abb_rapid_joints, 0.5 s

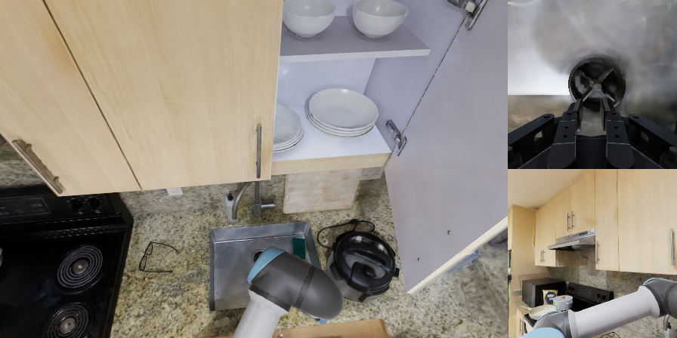R joints -210 -15 92 -168 -91 -36, 588 -183 67, 0 -2 -100, 11 -99 2, 22. Camera 153 -6 1432, 66 -1 -75, -2 -100 0
MoveAbsJ [-209.6,-14.7,91.7,-167.8,-90.9,-36.2], vmax, fine, tool0;
g_MoveTo 22.2;

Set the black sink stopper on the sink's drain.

MoveAbsJ [-209.3,-12.2,89.4,-167.0,-90.3,-36.2], vmax, fine, tool0;
g_MoveTo 22.4;
